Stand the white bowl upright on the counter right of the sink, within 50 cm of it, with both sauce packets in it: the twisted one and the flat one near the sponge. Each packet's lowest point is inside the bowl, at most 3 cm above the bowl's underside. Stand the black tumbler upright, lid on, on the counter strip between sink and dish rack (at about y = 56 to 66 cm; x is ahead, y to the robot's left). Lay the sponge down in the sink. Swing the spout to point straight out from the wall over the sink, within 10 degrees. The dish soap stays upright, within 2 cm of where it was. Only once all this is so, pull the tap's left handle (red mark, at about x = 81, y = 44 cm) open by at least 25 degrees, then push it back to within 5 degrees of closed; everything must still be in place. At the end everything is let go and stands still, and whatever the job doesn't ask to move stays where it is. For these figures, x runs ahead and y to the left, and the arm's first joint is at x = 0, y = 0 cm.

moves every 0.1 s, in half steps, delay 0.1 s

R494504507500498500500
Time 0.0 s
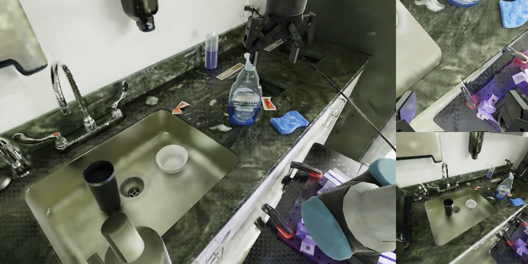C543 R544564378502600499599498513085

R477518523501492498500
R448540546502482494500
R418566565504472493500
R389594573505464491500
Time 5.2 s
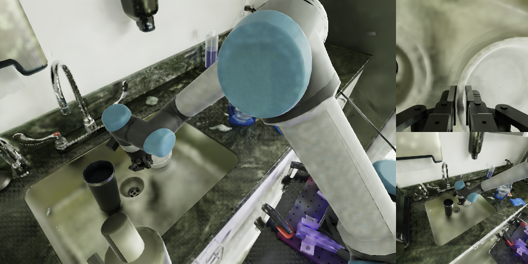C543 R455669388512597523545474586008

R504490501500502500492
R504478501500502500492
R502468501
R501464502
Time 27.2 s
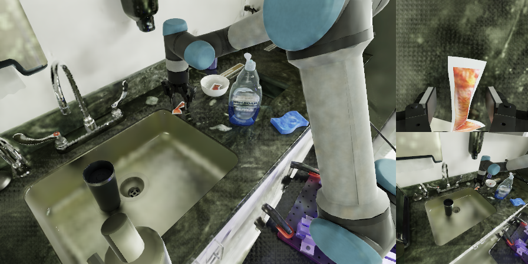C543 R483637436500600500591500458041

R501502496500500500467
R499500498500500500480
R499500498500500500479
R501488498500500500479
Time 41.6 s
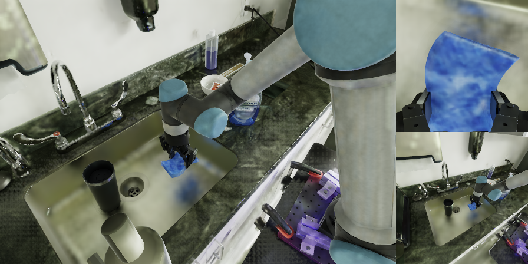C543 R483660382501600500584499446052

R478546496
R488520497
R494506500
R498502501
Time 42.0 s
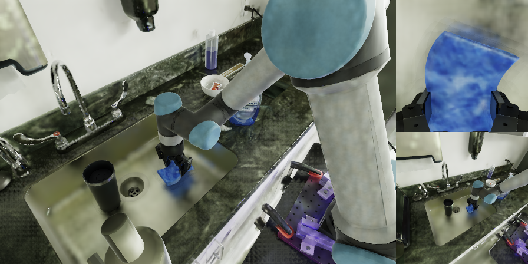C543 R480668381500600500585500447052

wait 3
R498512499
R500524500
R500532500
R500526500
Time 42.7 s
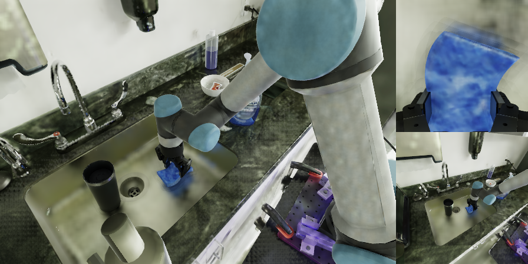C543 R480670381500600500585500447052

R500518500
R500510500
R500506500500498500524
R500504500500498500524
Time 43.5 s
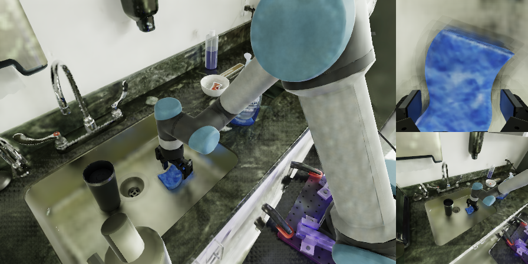C543 R480671381500600500585500447076

R500466500
R499466502
R498466501
R498470501
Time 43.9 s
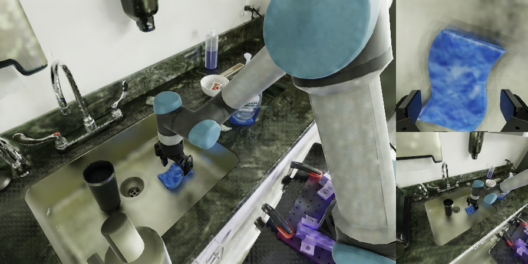C543 R480666380500600500585499447076

R498482501
R499490502
R499494502
R499494502
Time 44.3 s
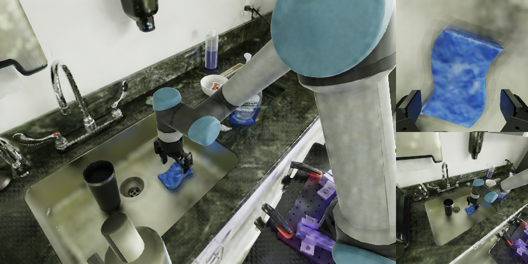C543 R480663381500600500585500447076

R499496502
R499496502
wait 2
R478482496
R423438477503494503500
R356376444504486507500
R313322401506480510500
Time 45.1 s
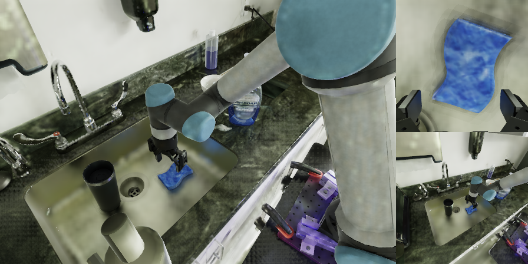C543 R472657378499600501586501449076

R316294371506478510500
R353306362506482510500
R409360394502488507500
R461434446501494504500
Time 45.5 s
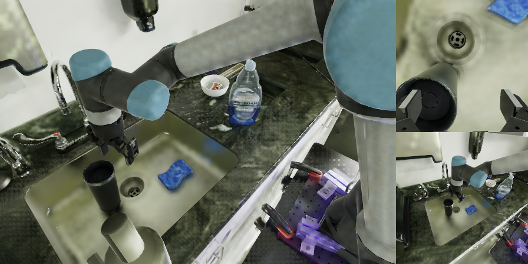C543 R442623357493600503591508460076

R490482485
hold
hold
hold
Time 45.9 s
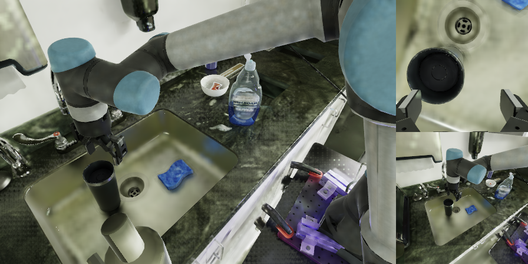C543 R439617353492600503592509462076

R499512496500504500462
R497524495498508499462
R495534495498512501462
R495538495498512501477
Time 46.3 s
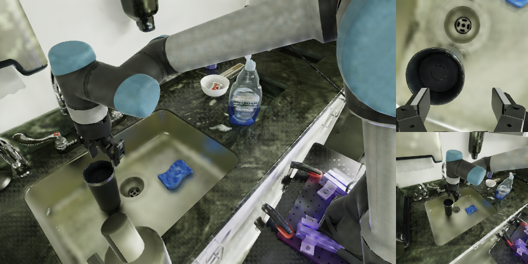C543 R438619353492600503591509459052

R497540495498512501493
R497542495498510499500
R497542495498510499500
R497542495498510499500
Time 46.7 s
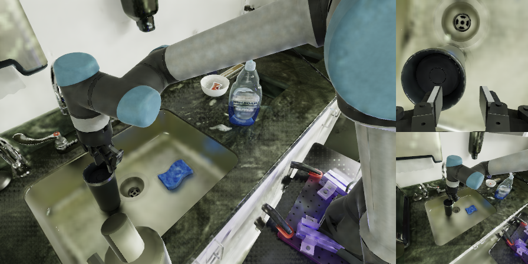C543 R437625352490599503587510452037

R497542495498512499500
R498542493498512499500
R497542495498508499500
R499540496
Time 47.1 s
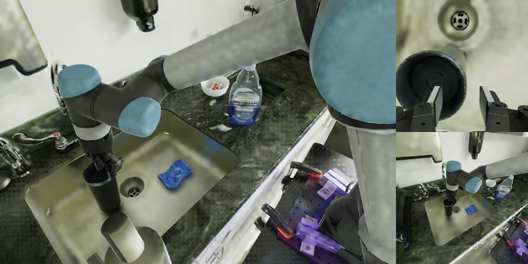C543 R437630352490599503584510446037

R499536498
R501534498
R501532498
R501528498
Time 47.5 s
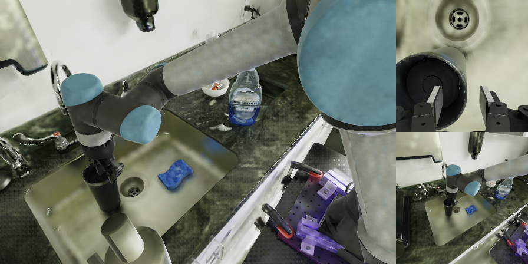C543 R436635352490599503583510446037

R501522498
R502516499
R502512499
R502512499500500500463
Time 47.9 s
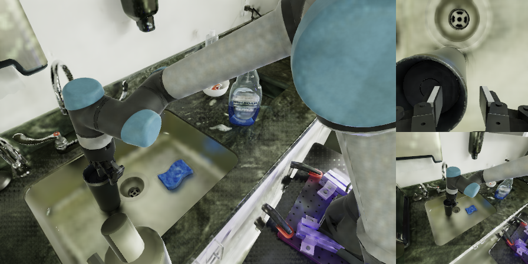C543 R436637352490599503583510446037

R501512498500500500463
R502510499501500498463
R501506498501500498479
R501504498500500500490
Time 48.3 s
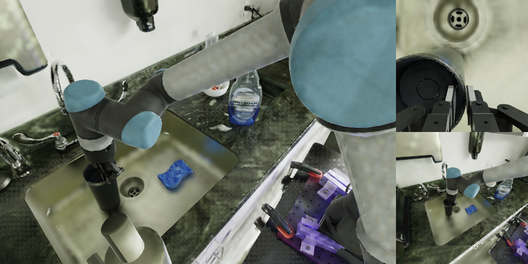C543 R436638352490599503583510446011

R500504500500500500489
R502492499498500499489
R500500500500500500490
R500500500
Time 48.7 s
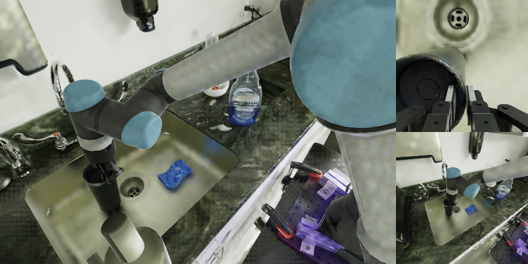C543 R436638351490599502583510446011

hold
R502508501
R500508500
R502506501
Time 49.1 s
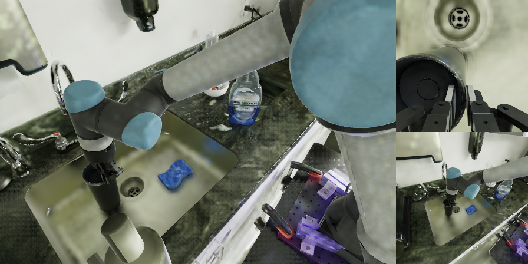C543 R436638351489599503583511446011

R504508499
R504510499
R502508499
R502510501
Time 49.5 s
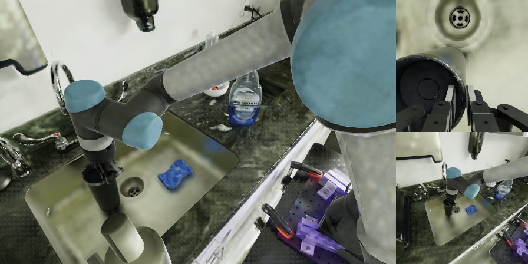C543 R436638351489599503583511446011

R502508499
R502510501
R504508499
R502510501
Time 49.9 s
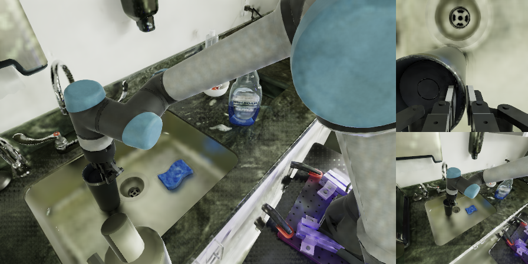C543 R436638351489599503583511446011

R502506499
R502506499
R504494499
R504482499
R504470501499500498490
R499464502
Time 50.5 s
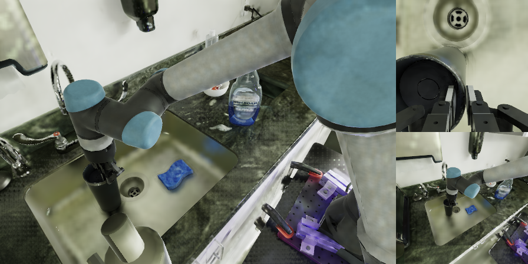C543 R436637351490599503583510446011

R499466502
R497476503
R497484503
R495488503
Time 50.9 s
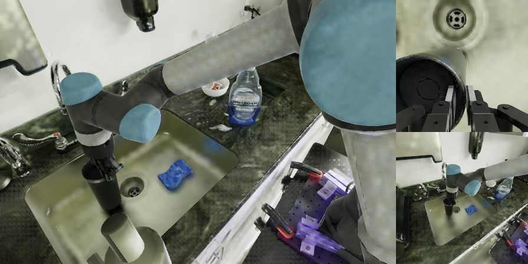C543 R437634351491600502583509446011

R497490503
R497490503
R498490501
R498492501
R499494502
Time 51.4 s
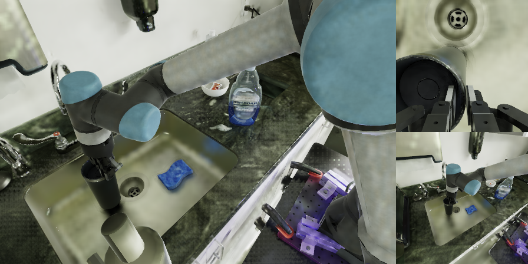C543 R436633351490600502583509446011

hold
hold
hold
R489484489501494498490
R460444456501482498490
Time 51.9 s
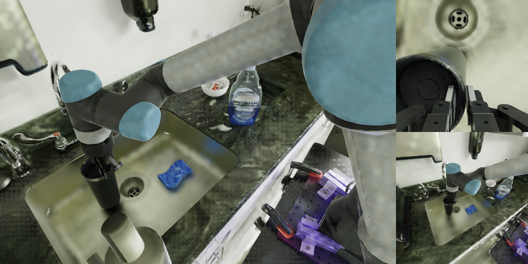C543 R436632351490599502584509446011

R429390410502466499490
R416348367502456499490
R428334348502452499490
R450350358502458499490
